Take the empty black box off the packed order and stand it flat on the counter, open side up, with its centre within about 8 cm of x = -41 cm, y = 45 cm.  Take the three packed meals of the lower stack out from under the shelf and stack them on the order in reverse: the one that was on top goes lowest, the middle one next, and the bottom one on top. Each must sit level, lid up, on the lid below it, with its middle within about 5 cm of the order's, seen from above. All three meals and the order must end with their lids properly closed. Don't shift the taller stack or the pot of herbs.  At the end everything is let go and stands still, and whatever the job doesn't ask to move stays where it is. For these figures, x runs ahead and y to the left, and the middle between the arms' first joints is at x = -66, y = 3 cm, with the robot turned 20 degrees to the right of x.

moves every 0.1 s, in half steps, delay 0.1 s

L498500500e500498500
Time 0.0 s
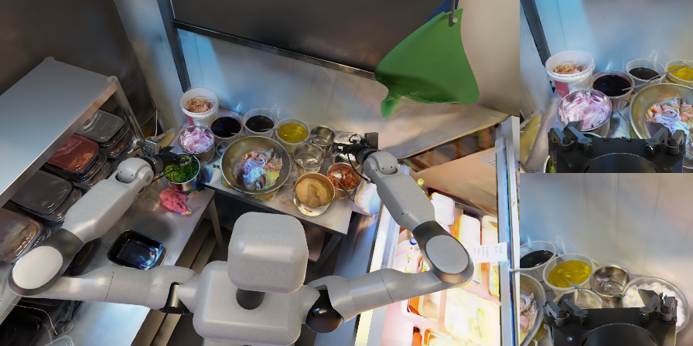C558 R590750449491560580599499512088e619689302 L424750433527560575594501465088e370687292

L492502501502500504500e502496498
L480502503505500510500e506492494
L470504502507500516500e509486491
L464506502509502521500e513482489
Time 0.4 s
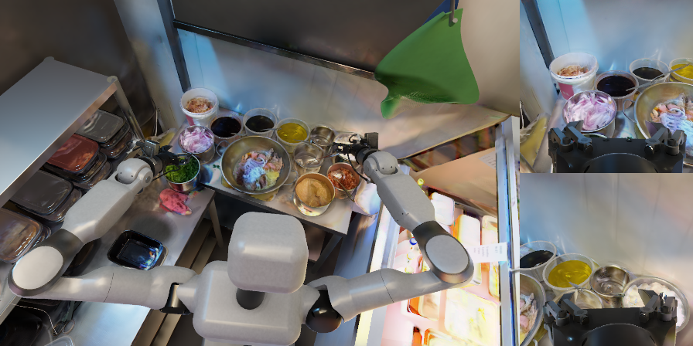C558 R590750449491560580599499512088e619689302 L421750433524559577594507465088e371686291

L458506499508502525500e515478485
L450506497510502529500e519476483
L446504494512504533500e521472479
L443506488510506535500e526472476
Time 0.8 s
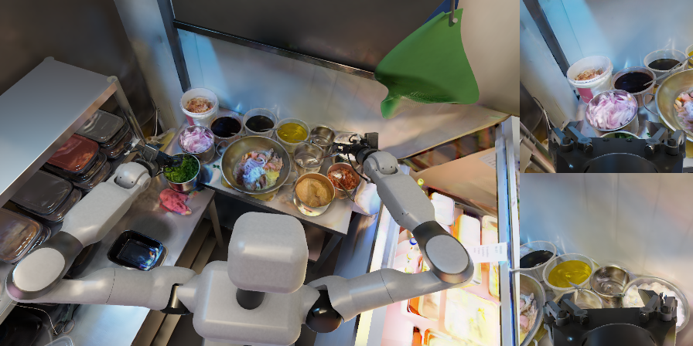C558 R590750449491560580599499512088e619689302 L412749434514557581589528465088e374681288

L441504484509508539500e528470472
L439502480509510541500e530470470
L442504472507512541500e534470466
L440506464505514542500e537470462
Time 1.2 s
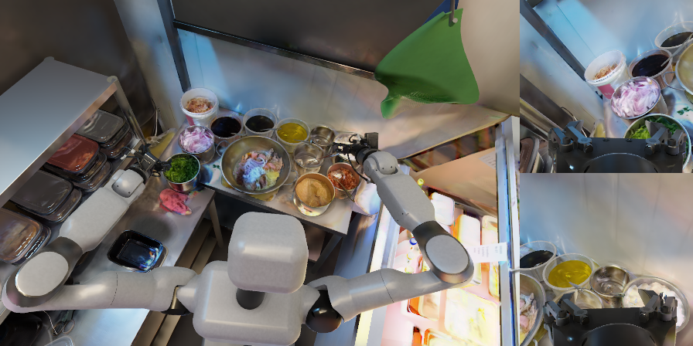C558 R590750449491560580599499512088e619689302 L400748431505553585575555462088e380675282

L443510454503516542500e539470460
L445514446501518542500e541472457
L448520436497518542500e543474457
L451524429493518542500e545476455
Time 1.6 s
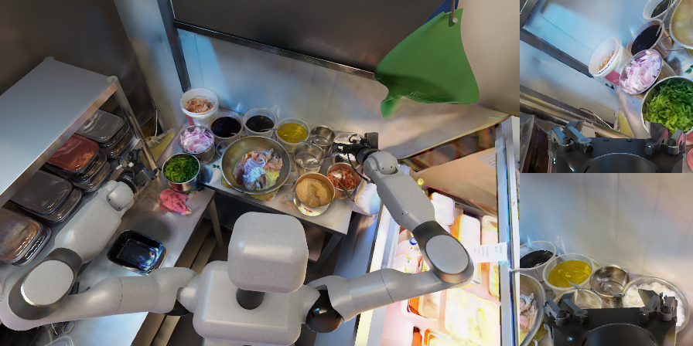C558 R590750449491560580599499512088e619689302 L390749423500551586548576455088e388670274

L455530419489520539500e547478453
L458536411488520537500e549482453
L458542403484518535500e549484453
L461548393480518531500e549488453
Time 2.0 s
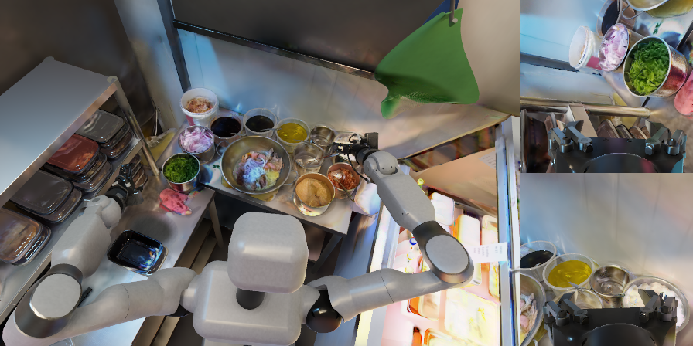C558 R590750449491560580599499512088e619689302 L382755407497557582516582444088e397666265

L465550387478518529500e551492453
L468552384478516525500e551494453
L474554380476514522500e549496455
L476556376475512518500e549500457
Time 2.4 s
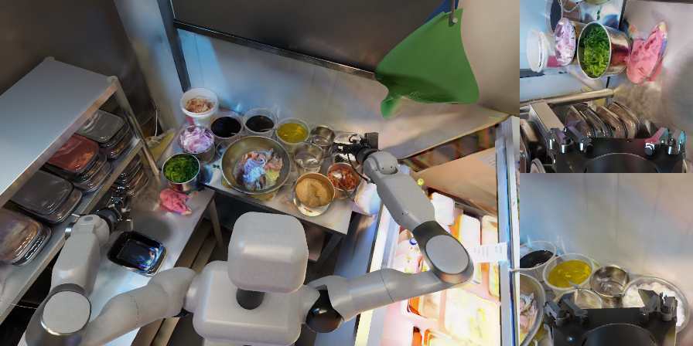C558 R590750449491560580599499512088e619689302 L376766384495568573491572432088e407664256

L482554377475512516500e547502459
L486552379475510514500e545504463
L492548383475510510500e542504465
L497544390476508506500e538506468
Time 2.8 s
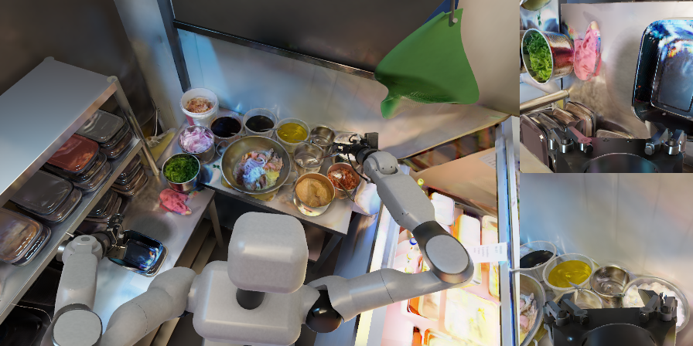C558 R590750449491560580599499512088e619689302 L373777360492580560475556421088e416664249

L499540398480506507500e536506472
L502536408482506505500e534506474
L505532418484506503500e528508478
L505526430486504501500e523506481
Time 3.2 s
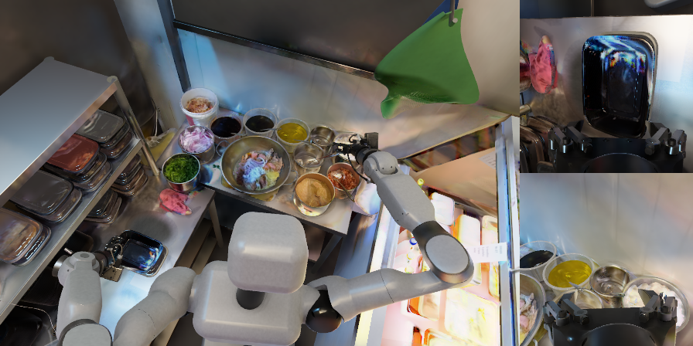C558 R590750449491560580599499512088e619689302 L372786339491588547468542415088e423665243

L508520446488502499500e519506485
L505514460492502501500e515504491
L503508478e510502495
L505504490e504502496
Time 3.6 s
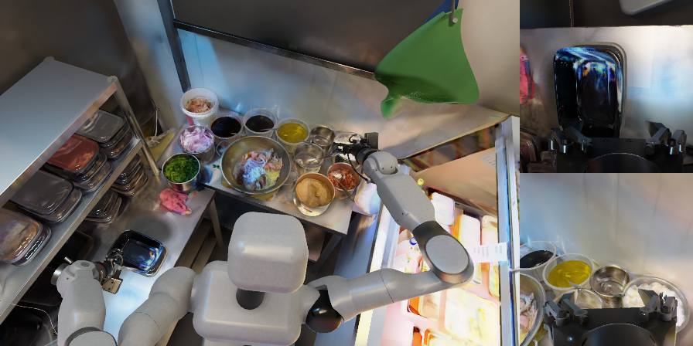C558 R590750449491560580599499512088e619689302 L373789329491591541465535413088e427666241

L504502498
hold
hold
hold
L497528510500500500460
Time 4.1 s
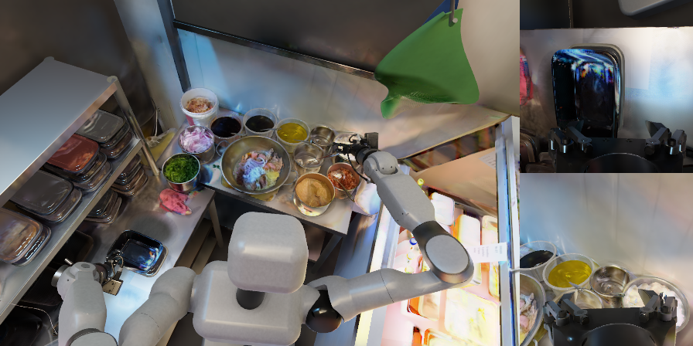C558 R590750449491560580599499512088e619689302 L373790329491591541465535413088e426666241

L495548516500500500460
L503554518498502496466
L501530510498502498485
L497524508500502500495
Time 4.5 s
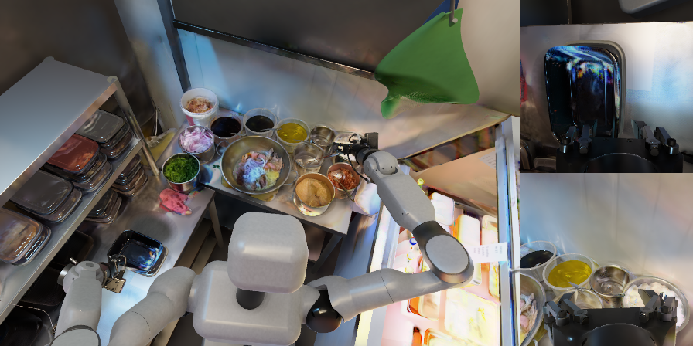C558 R590750449491560580599499512088e619689302 L373797331492591540465535413047e418668242

L493526508
L499526508
L498520506
L498518506
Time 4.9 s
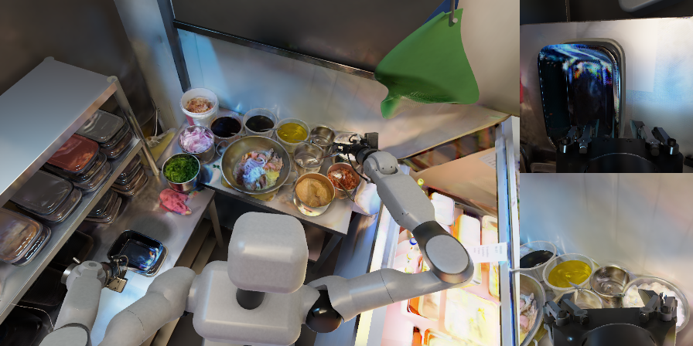C558 R590750449491560580599499512088e619689302 L372802333492591541464535413044e412670243

L498516506
L498516504
L498516504
L498514504
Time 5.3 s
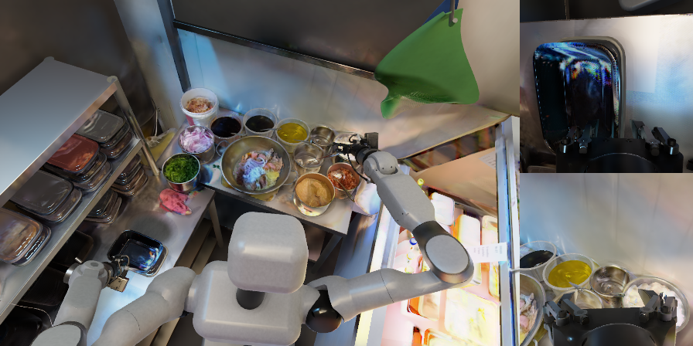C558 R590750449491560580599499512088e619689302 L372805334492591541464535413044e408671244

L498508504
hold
hold
hold
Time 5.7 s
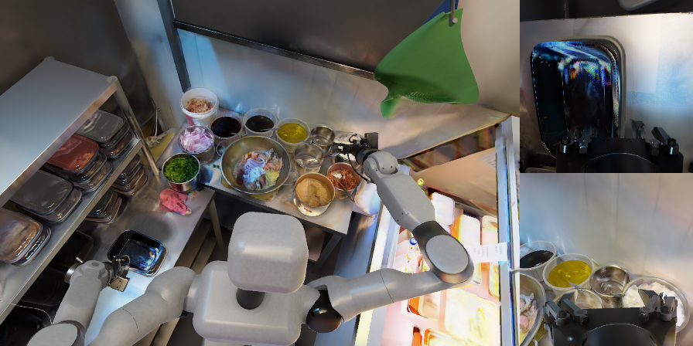C558 R590750449491560580599499512088e619689302 L372806334492591540464535413044e406672244

L498500500500500500460
L500500500500500500460
L500500500500500500467
L500500500500500500487
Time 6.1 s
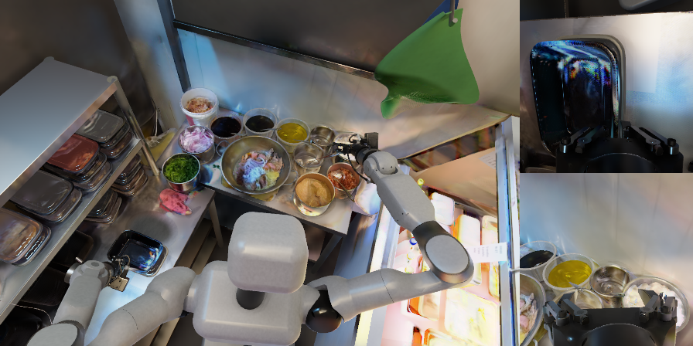C558 R590750449491560580599499512088e619689302 L371806334492591540464535413010e406672244

L500500500500500500494
L500500500500500500494
L500500500500500500494
L500474500
L500448500
L494460500
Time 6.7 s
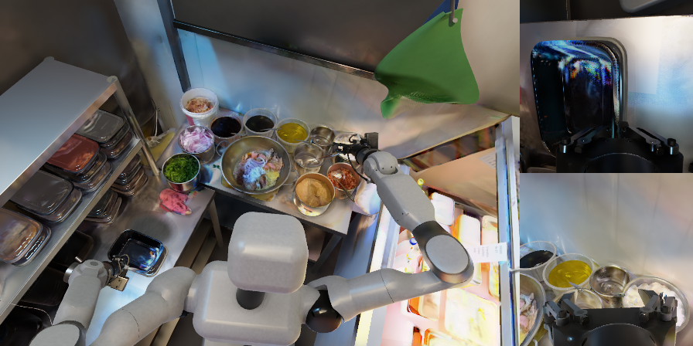C558 R590750449491560580599499512088e619689302 L372803334493591541465536413006e408671244

L494486500
hold
hold
L492494475
L485490451
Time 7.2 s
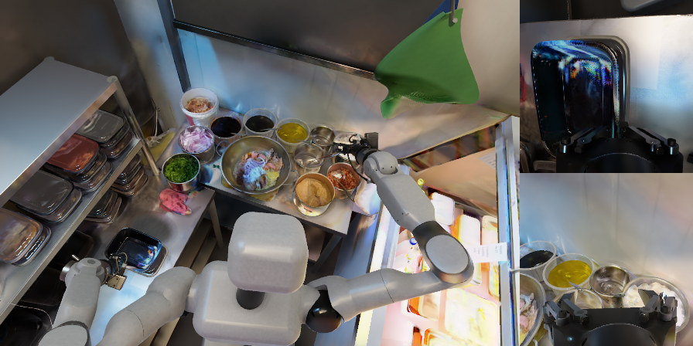C558 R590750449491560580599499512088e619689302 L372800334492591540464535414006e413670243

L478488436
L478490432
L480492441
L480498439e530494496
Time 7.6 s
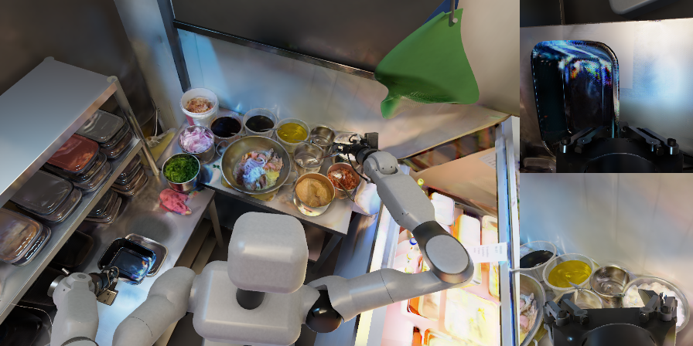C558 R590750449491560580599499512088e619689302 L368798322492591540464535414006e421671237

L478504434e526488504
L480508433
L482522441
L484536445e486498505
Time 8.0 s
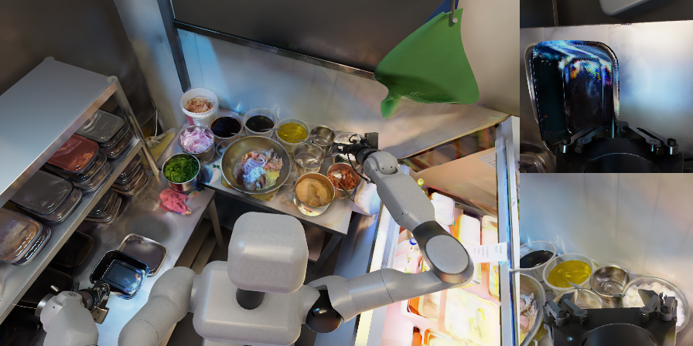C558 R590750449491560580599499512088e619689302 L365799309492591540463535414006e426670236

L489538451502496498494e476486524
L495546460
L498550476
L501546488e457504515
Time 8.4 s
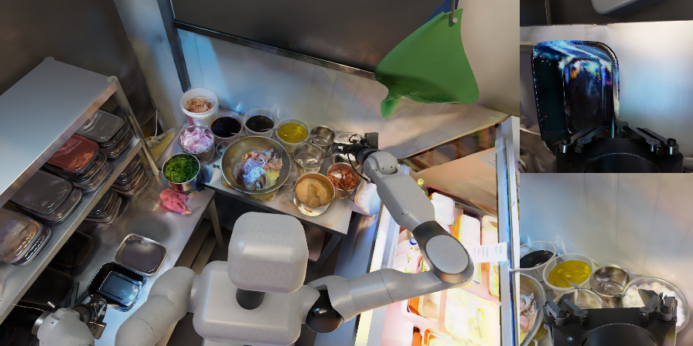C558 R590750449491560580599499512088e619689302 L362807301491591540465535413006e422670237

L501536490e460496523
L501526486496498498494
L500522494
L500520498
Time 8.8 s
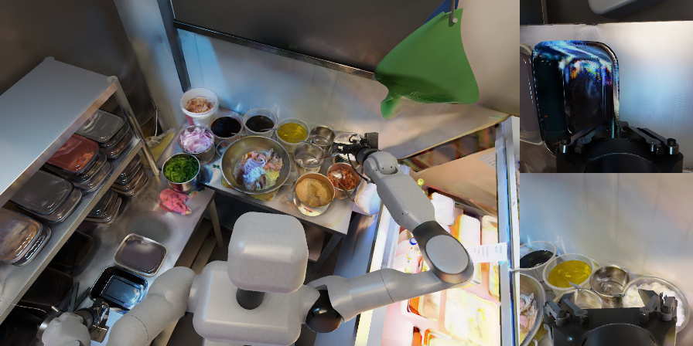C558 R590750449491560580599499512088e619689302 L362813299491591540466535413006e416671239

L502518500
L500518500
L502518500e482504507
L502516500e482502507
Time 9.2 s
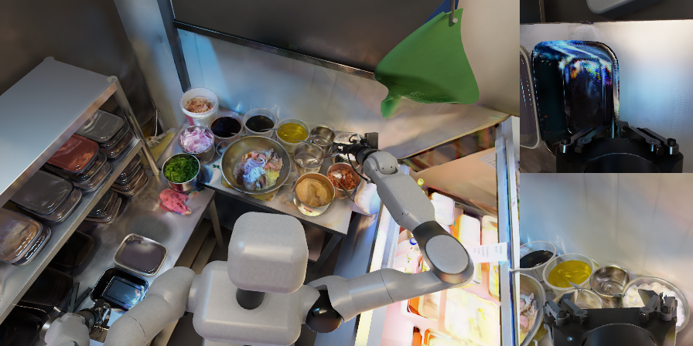C558 R590750449491560580599499512088e619689302 L362817299491591540466535413006e413673239

L502514498
L500508498
L500504500
hold
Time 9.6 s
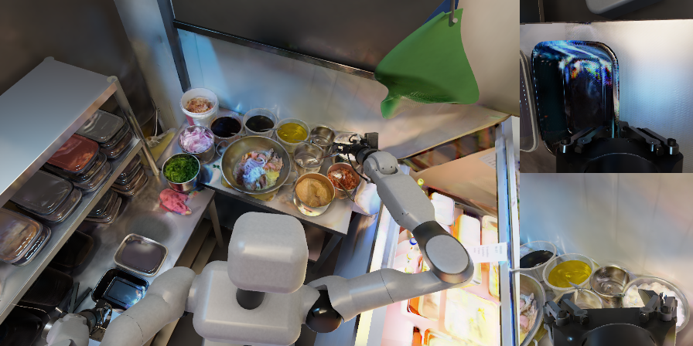C558 R590750449491560580599499512088e619689302 L362819299491591540466535413007e411673240

hold
L500502500502500500526
L500502500502500500526
L502502500500500500521
L500500500500500500505
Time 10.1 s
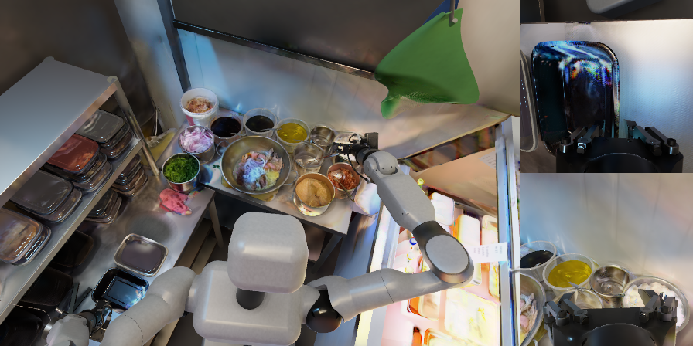C558 R590750449491560580599499512088e619689302 L362819299491591540466535413028e411673239

hold
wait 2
L505460484
L508420466
L494412496512490503500
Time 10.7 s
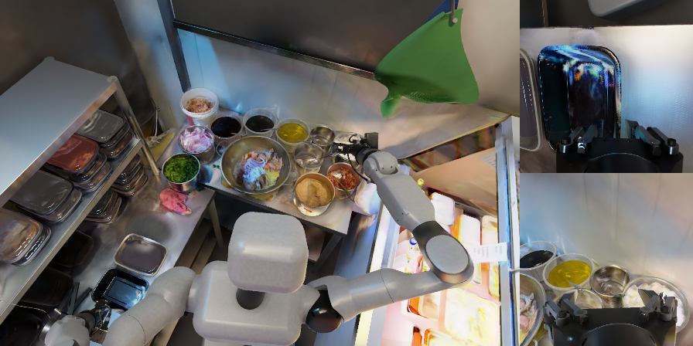C558 R590750449491560580599499512088e619689302 L363814298493591541466536413031e415671240

L490426537524480502500e549466523
L494448562530480500500e519478523
L494466560526480500500
L499484538518486499500
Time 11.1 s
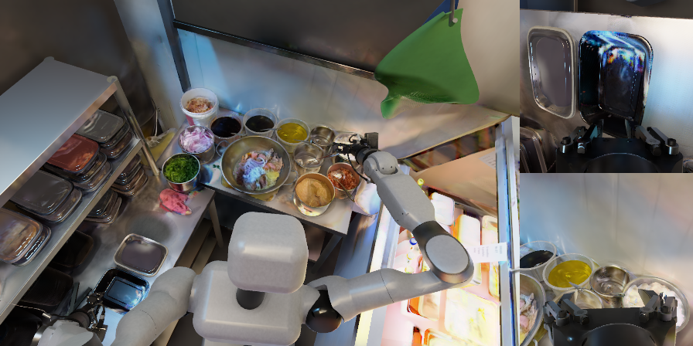C558 R590750449491560580599499512088e619689302 L361800305486583554477550417031e424665243

L499486544518488499500
L494482562526482500500e486502501
L499488548518488499500e483494513
L503494544516488497500
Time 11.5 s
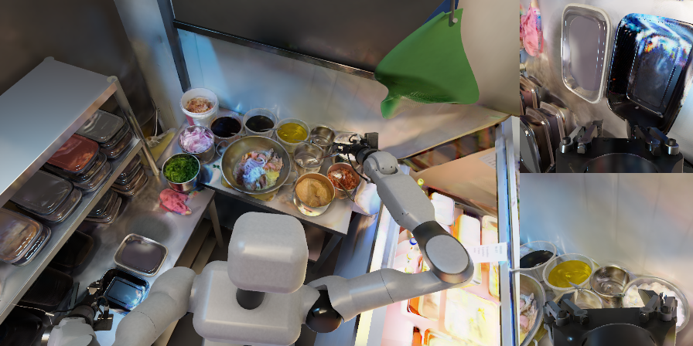C558 R590750449491560580599499512088e619689302 L359795316479574564485563424031e424667241

L494486560524482500500
L503492550520488499500
L503492550520488499500e474512496
L494488562526482500500e464520494
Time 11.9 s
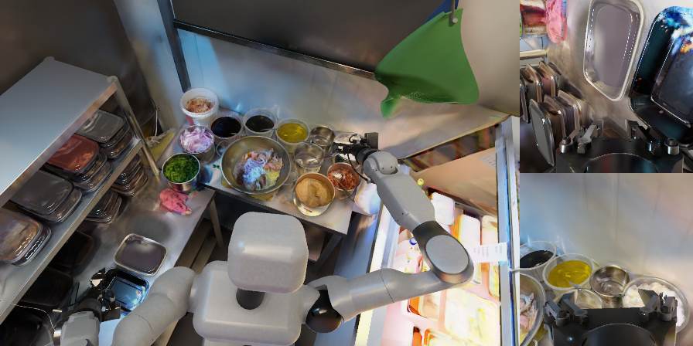C558 R590750449491560580599499512088e619689302 L357792326472564572493573432031e420669239

L505496548518490497500
L505492552518490497500
L494486564524482498500
L504490556520488497500
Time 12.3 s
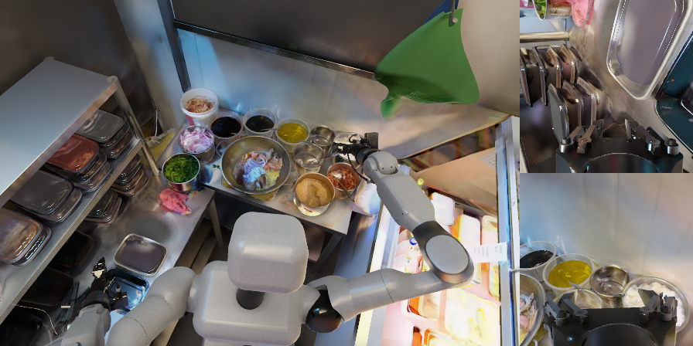C558 R590750449491560580599499512088e619689302 L355790336464553577500582443031e414674237

L502490556520488499500
L494486566526484500500
L504490558522490497500
L502490556520488497500
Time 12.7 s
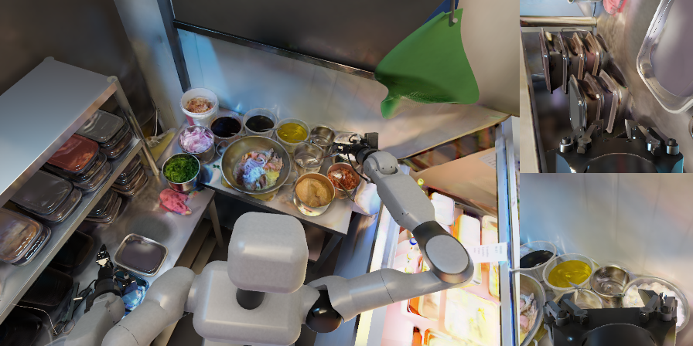C558 R590750449491560580599499512088e619689302 L354787347456541580505590457031e405686232

L496488560522484497500
L504488562520488497500
L503492552516490499500
L501492544512492499500
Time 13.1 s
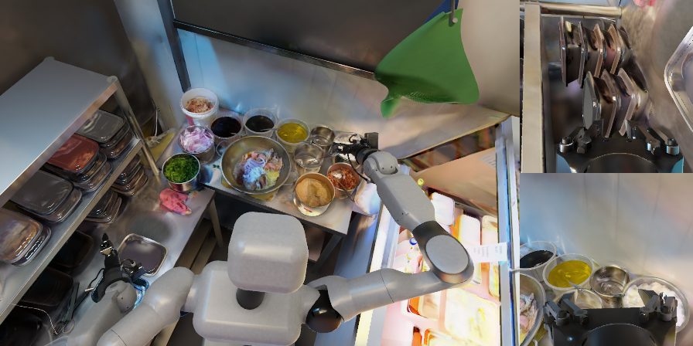C558 R590750449491560580599499512088e619689302 L352785357448530580509595470031e395700230

L502494536510494497500
L500494528508494499500
L500496524506496500500
L503498520504496498500
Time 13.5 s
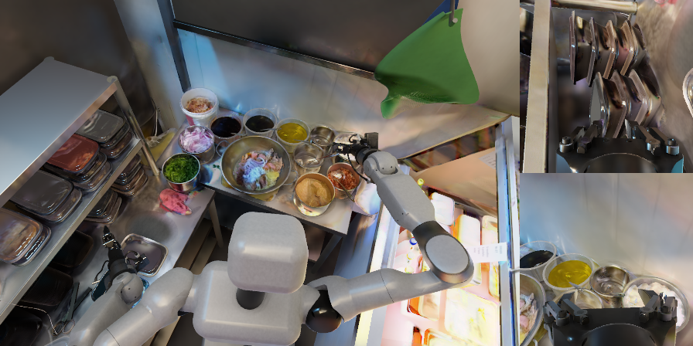C558 R590750449491560580599499512088e619689302 L352784364444526579511597476031e387709231

L499498516504496498500
L501496516504498500500
L499498516504496500500
L499498514
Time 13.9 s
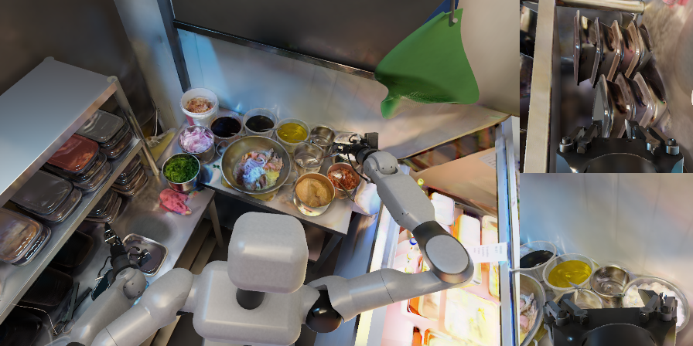C558 R590750449491560580599499512088e619689302 L351783367442524578511597479031e384714233

L501498508
hold
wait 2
L480506523
L467512542
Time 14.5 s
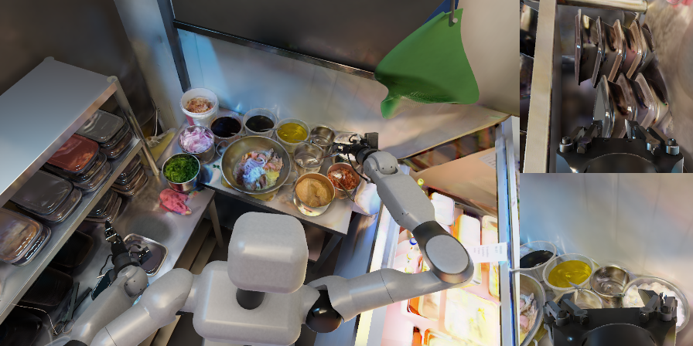C558 R590750449491560580599499512088e619689302 L351783369442524578512597480031e382717235

L463510548
L467508538
L472504528
L477502521
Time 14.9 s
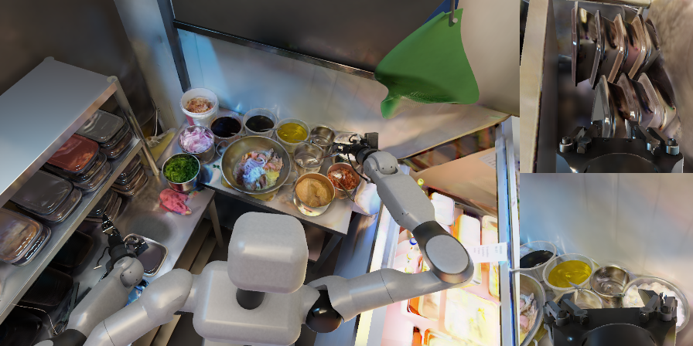C558 R590750449491560580599499512088e619689302 L345785377442524578512597480031e375721240

L481502517
L485502515e485496521
L487502513e487492521
L489504511
